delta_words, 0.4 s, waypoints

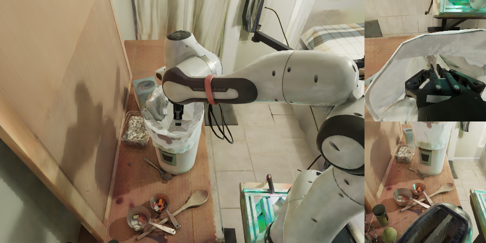R -13 702 643, 0 100 0, -4 0 -100, 16. Camera 941, 0 74 67, 100 0 0

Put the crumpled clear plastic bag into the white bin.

R up 1 away 1 tipaway 0 open 14
